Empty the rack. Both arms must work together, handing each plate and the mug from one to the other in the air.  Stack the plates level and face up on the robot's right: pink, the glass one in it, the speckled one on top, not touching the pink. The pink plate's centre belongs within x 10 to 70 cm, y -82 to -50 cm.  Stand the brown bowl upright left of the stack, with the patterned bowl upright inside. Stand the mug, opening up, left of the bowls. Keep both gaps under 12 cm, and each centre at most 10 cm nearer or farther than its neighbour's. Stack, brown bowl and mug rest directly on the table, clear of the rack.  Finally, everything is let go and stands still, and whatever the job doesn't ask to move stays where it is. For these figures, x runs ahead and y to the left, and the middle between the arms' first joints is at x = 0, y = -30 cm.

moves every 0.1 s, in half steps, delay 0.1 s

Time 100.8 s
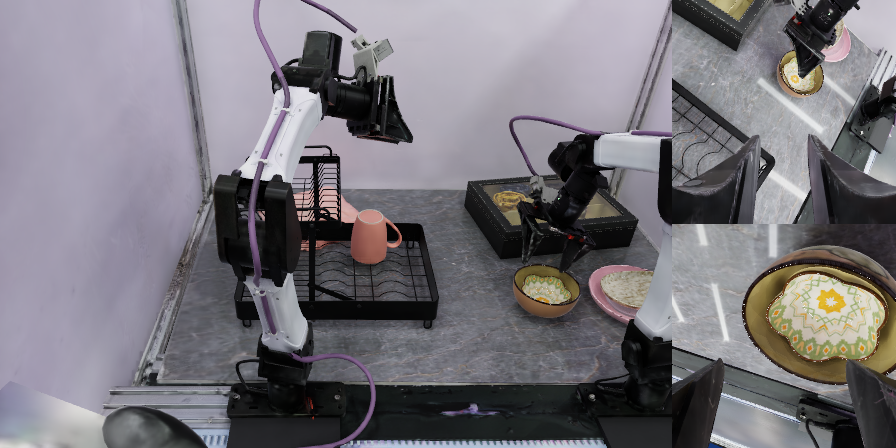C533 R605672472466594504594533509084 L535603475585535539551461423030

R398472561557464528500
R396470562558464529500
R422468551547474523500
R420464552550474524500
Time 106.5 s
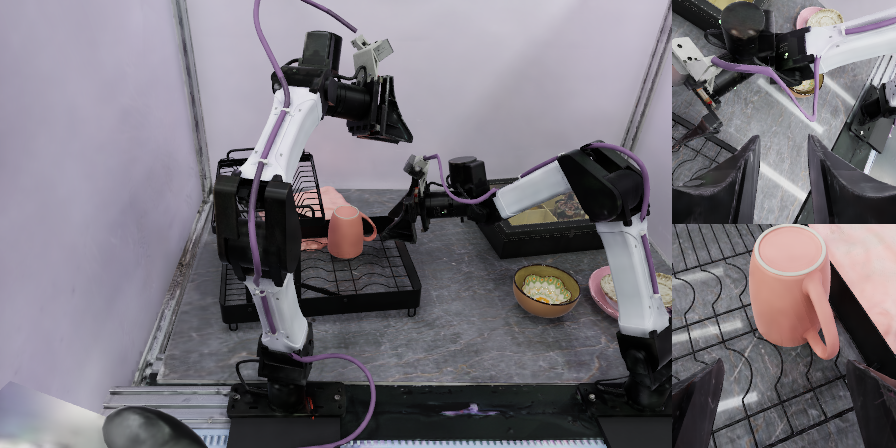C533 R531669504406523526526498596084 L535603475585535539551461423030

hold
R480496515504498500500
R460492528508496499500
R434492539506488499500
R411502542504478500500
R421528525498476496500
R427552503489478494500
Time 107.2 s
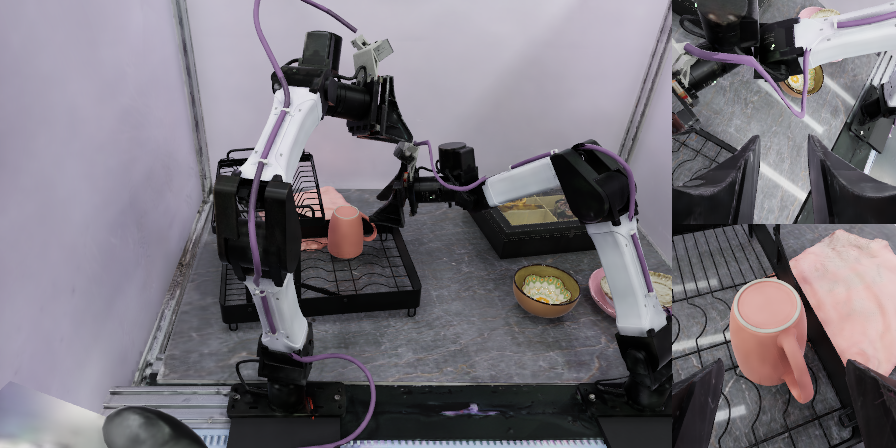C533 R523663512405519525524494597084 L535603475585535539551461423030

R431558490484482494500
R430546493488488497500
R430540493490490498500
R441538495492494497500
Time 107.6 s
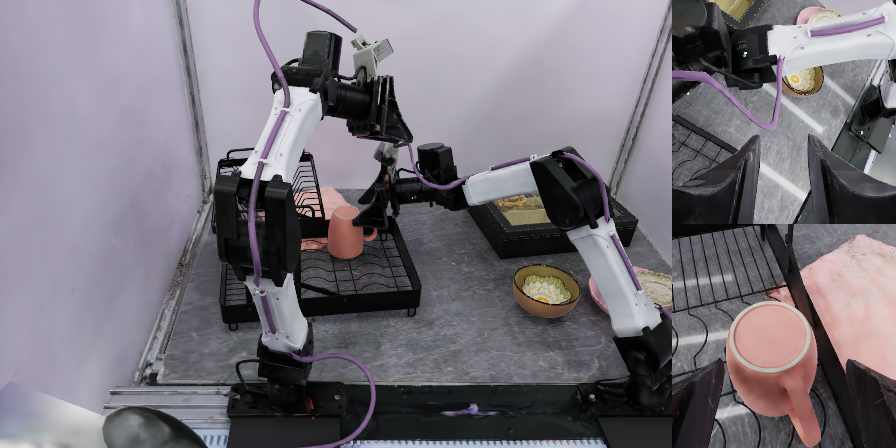C533 R514666513404521518517497598084 L535603475585535539551461423030

R450536500495496498500
R467534503495498498500
R479532502
R486532504494500496460
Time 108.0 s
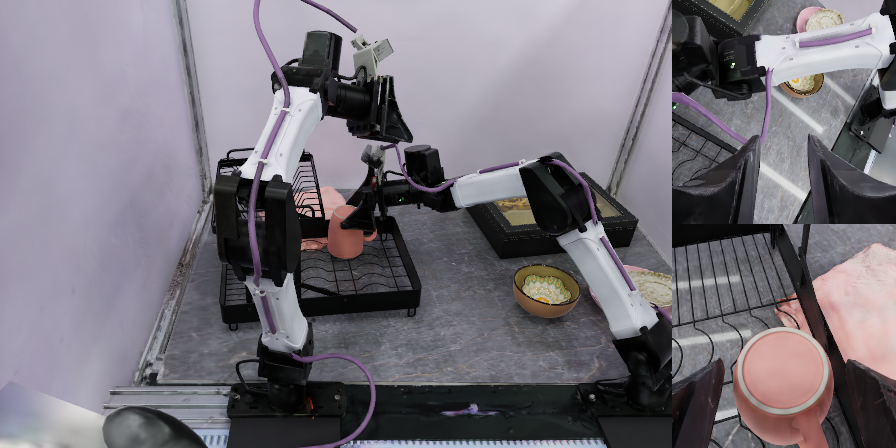C533 R508668512403521515515498599084 L535603475585535539551461423030

R488528503497500497460
R488526503497500497467
R488526503497500497472
R488526503497500497472
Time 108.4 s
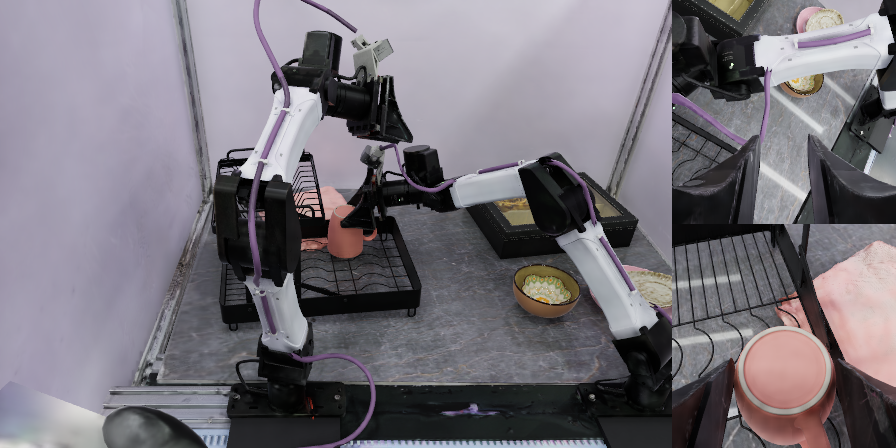C533 R508668512403521515515498599069 L535603475585535539551461423030

R491526499497500497472
R497526497
R499526494
R499504494
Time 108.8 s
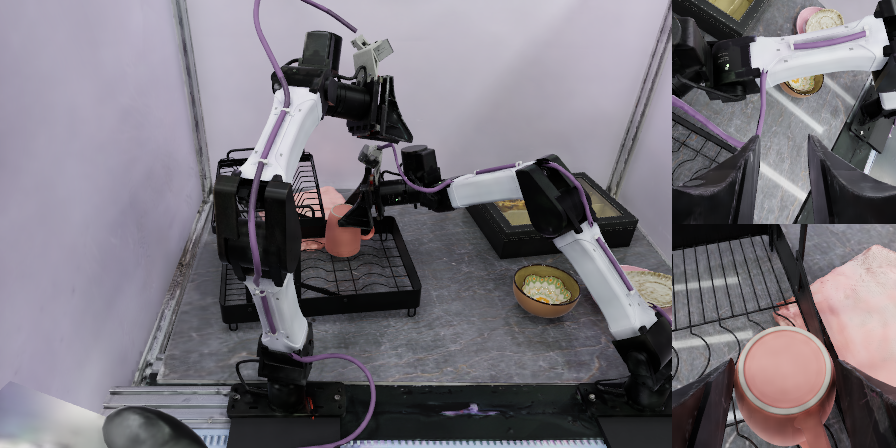C533 R507668513403520515515498599069 L535603475585535539551461423030

R499484494
R502470495490500502490
R504454494482500508490
R517438495474502520490
R527420493462504529490
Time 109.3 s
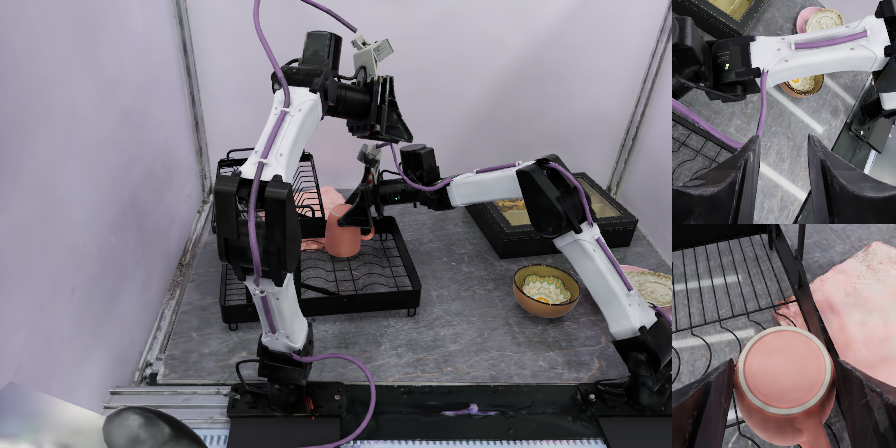C533 R507668513404521516516502599069 L535603475585535539551461423030

R545404494457504536490
R561390489455502541490
R576376485455500543490
R585360485460500548490
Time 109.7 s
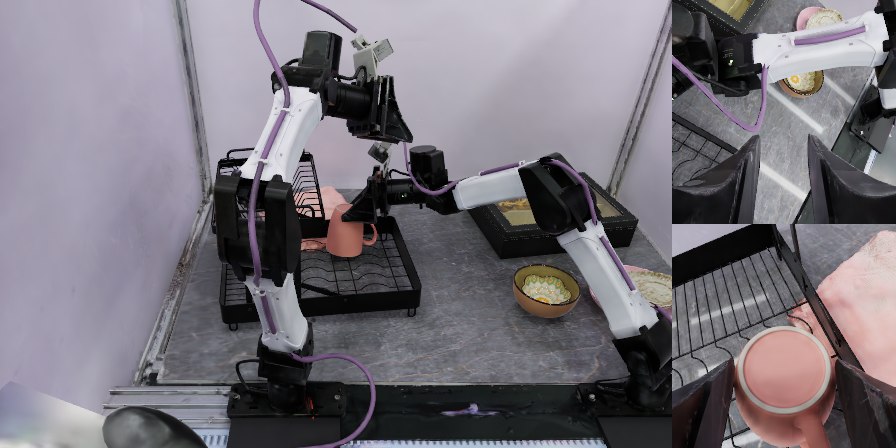C533 R511666513403515517521525595069 L535603475585535539551461423030

R564362486478498540490
R538364488495496535490
R543344488501498539490 L503506501500496496500
R537340489511498537490 L503506501500496496500
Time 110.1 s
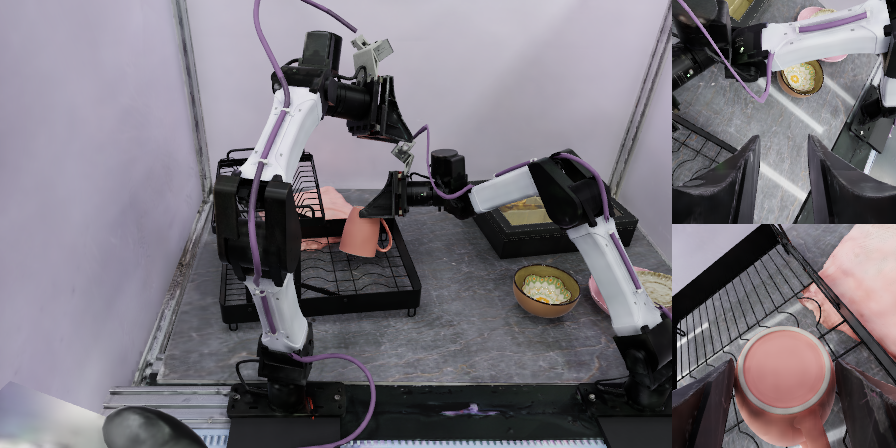C533 R519666513403512519523549584069 L535603475585535539551461423030

R531342487517496534490 L503506501
R521344493524494531490 L501498506
R518346497530496529490 L501498508
R519350498531496528490 L501502508
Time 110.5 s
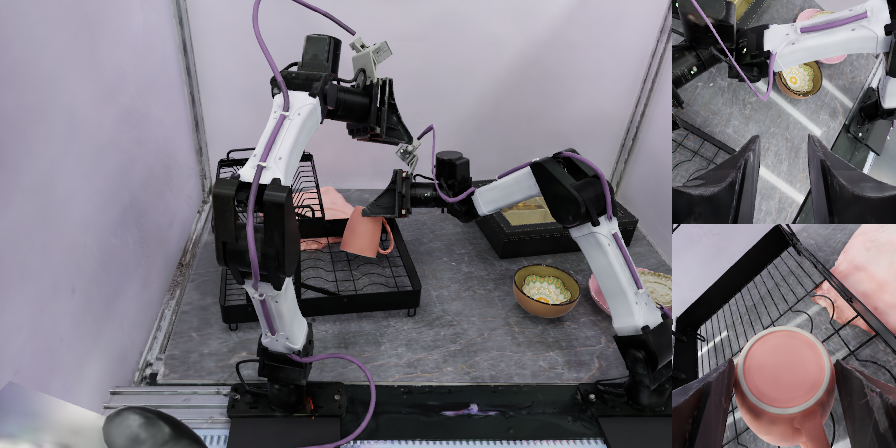C533 R521665511402509519521556580069 L535603475586534539551460424030

R519352498533496525490 L501502506
R519358498533498525490 L501502506
R539356494520502531490 L502506506502494495500
R535382491512502528490 L504508505502494495500
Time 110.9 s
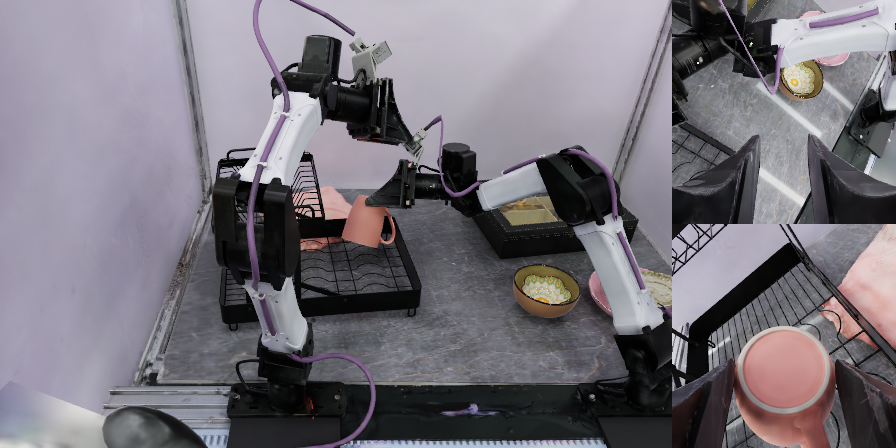C533 R523656512402502518517553583069 L535604476585533540551460424030

R550404490496504530490 L506516508503488488500
R559424495485506530490 L512512512507484480500
R552448495481506526490 L512512512507486482500
R558440493477506527490 L515504515511482476500
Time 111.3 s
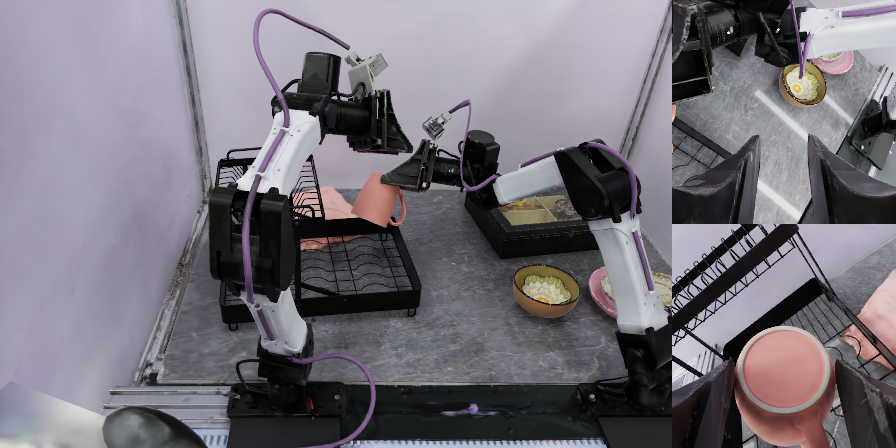C533 R531644510402491520511558581069 L535609476584530545554457428030

R561424491478508531490 L517498523514478472500
R552426489482506529490 L515502520511480476500
R556416489481508532490 L514494522512478471500
R560416487478510535490 L514488527514476468500
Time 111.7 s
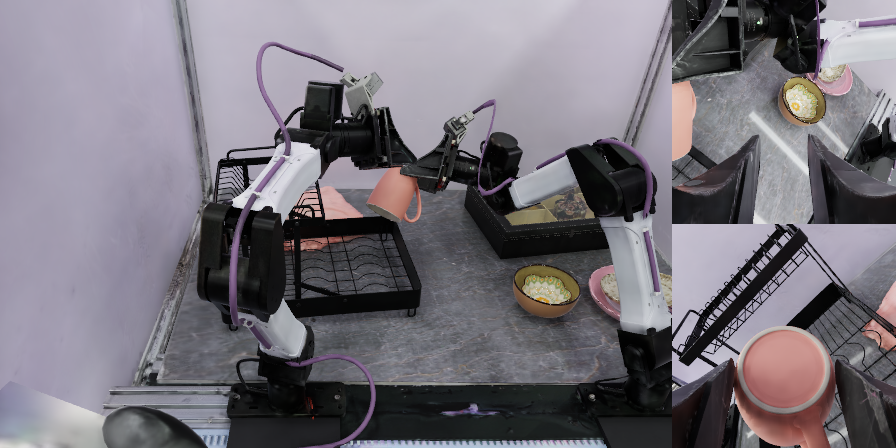C533 R540638509404483523505569572069 L537614477583520553555453432030

R550434490479510528490 L512490523512478473500
R554430490475512533490 L509484522513476470500
R558424493471514534490 L509474527516474467500
R547440497476514530490 L506478519512478473500
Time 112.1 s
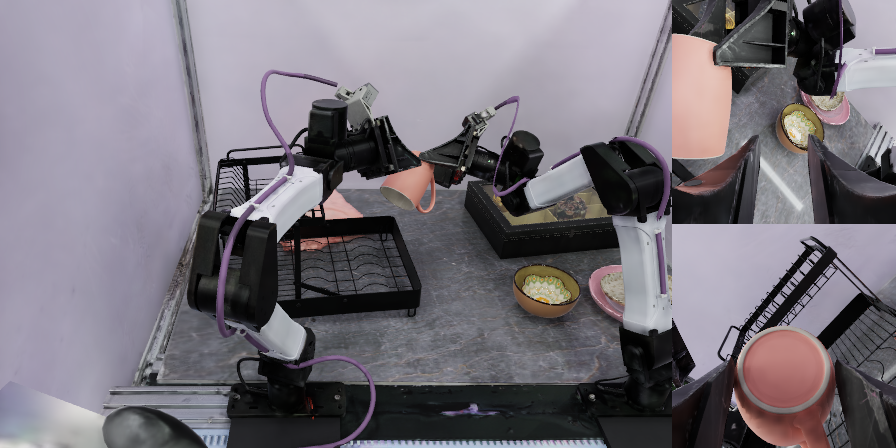C533 R548630505407475526497577564069 L539616479579509561556448435030

R549432497473516533490 L503476516509484481500
R549426497468518538490 L497468514511488489500
R551428491462518538490 L496476511508492492500
R549424492464520537490 L498486505505496496500
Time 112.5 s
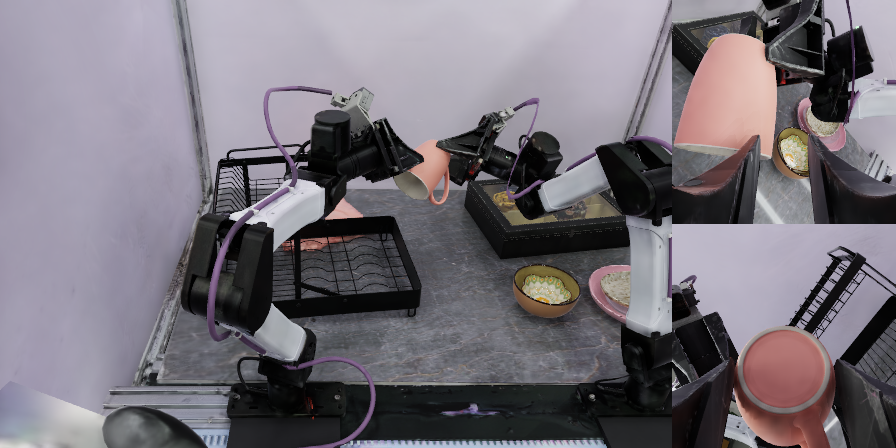C533 R555622500410469531489584553069 L539615480575500567556445437030

R543428499467520536490 L502492504
R531438502472518531490
R525454507474518526490 L503504503
R519472514475518522490 L501504502
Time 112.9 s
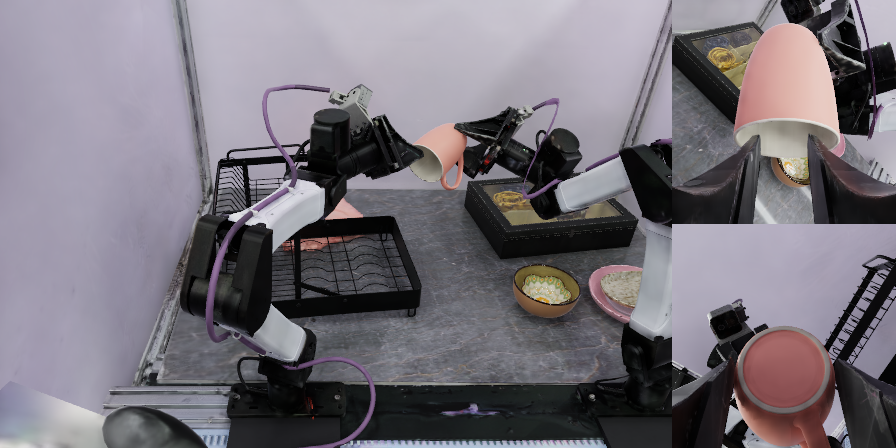C533 R560612495415462537480588543069 L539613480574497568556446437030

R516482517476518519490 L501504502
R514486522478516516490 L501504502
R510490524478516514490 L501504502
R509492522478516514490 L501504502
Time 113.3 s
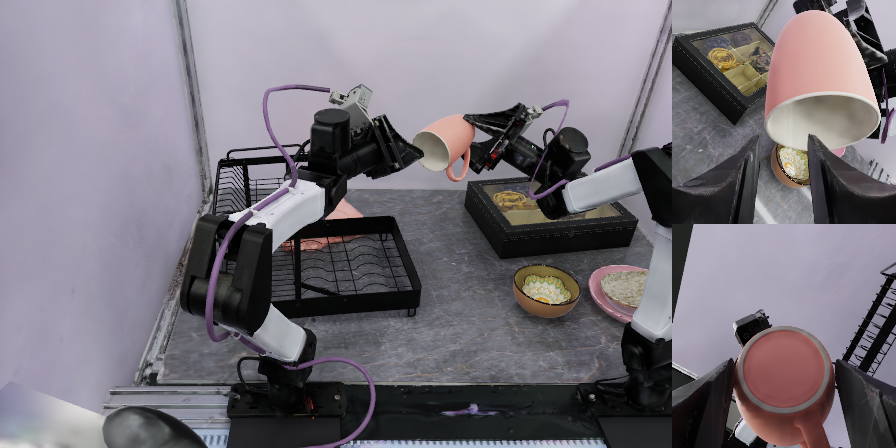C533 R563607494419459541475589539069 L539613481574497568556446437030

R509494520477516512490
R505496522481514510490
R501500523484512509490
R498506527485512506490
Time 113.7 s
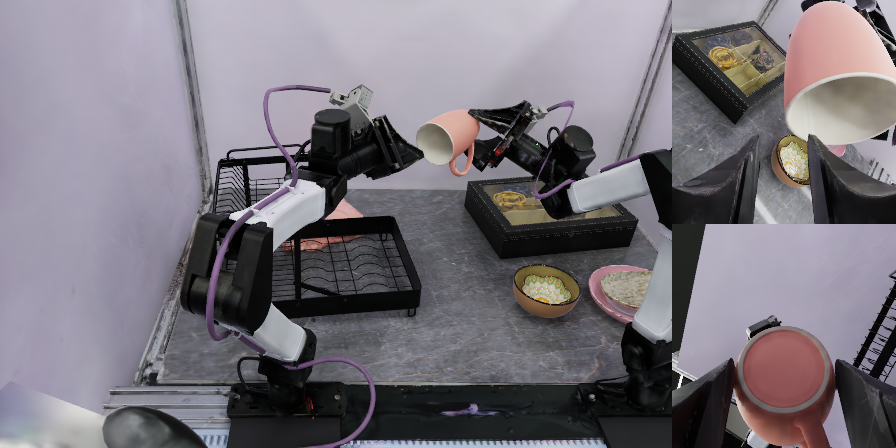C533 R564605493420458544473589535069 L539613481574498568556446437030

R497510528485512506490
R497512528485512506490
R498510527487512506490
R499510524489512505490
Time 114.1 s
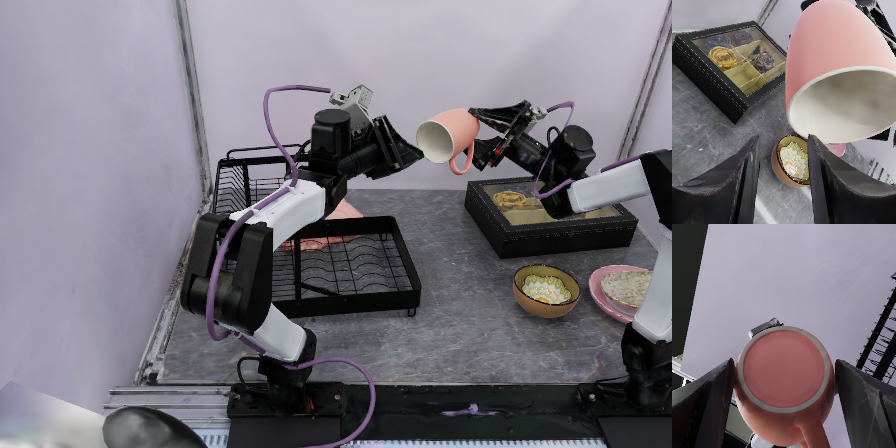C533 R564605493421458545472590534069 L539613481574498568556446437030

R501510523491510504490
R502508519493508503490
R500506511496504502490
R499508507
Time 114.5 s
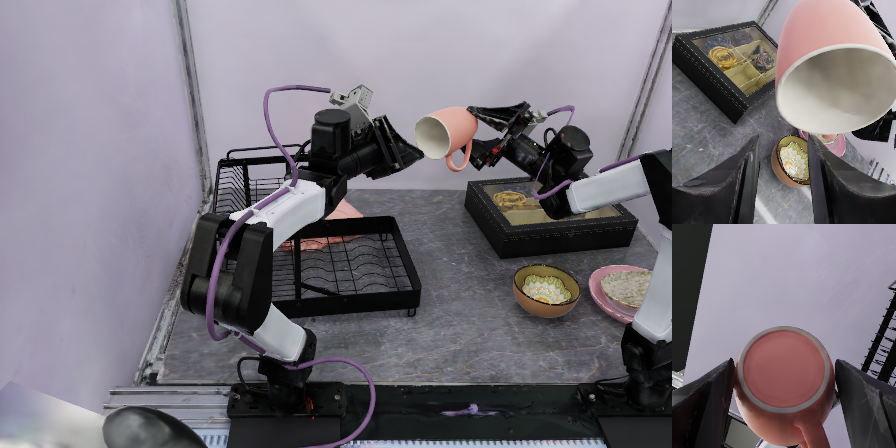C533 R564605495424459550472591532069 L539613481574498568556446437030

R498506501
R497508499
R497506499
R497504499
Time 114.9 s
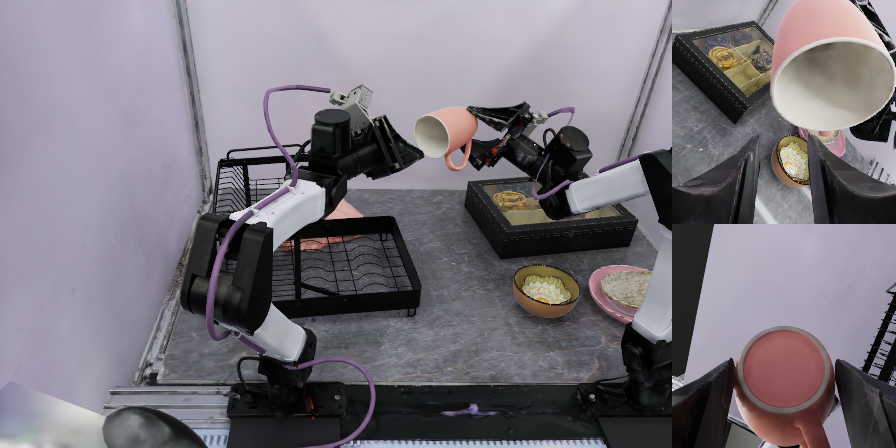C533 R564606496425459552472591531069 L539613481574498568556446437030

hold
R498498496
R499494494
R499494494
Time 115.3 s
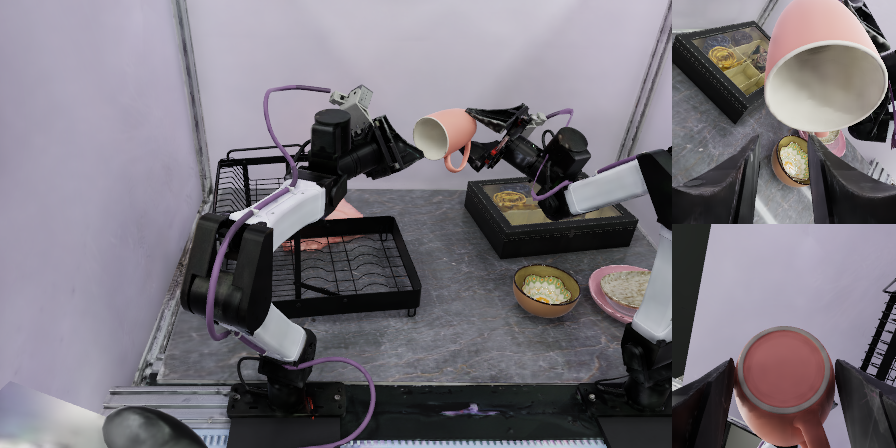C533 R564607497425460552472591530069 L539613481574498568556446437030

R499494494
R499494494
R500494496
R500494496
R501494497
R501494497
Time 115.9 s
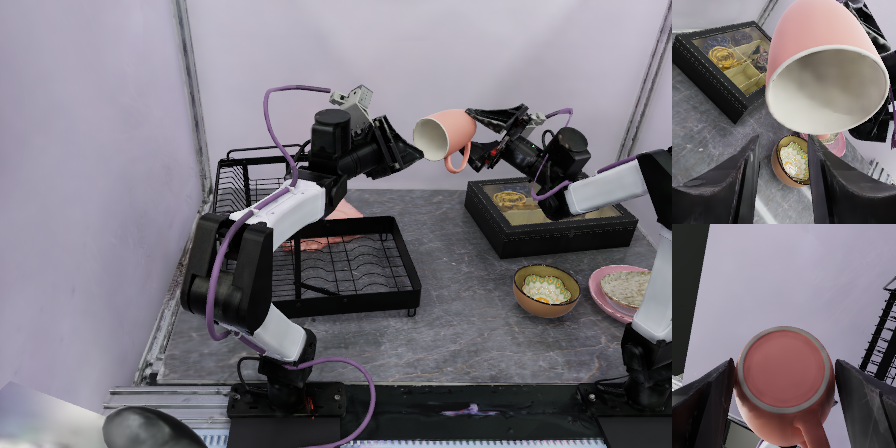C533 R564607496424460551472591530069 L539613481574498568556446437030

R501496497
R502496499
hold
hold
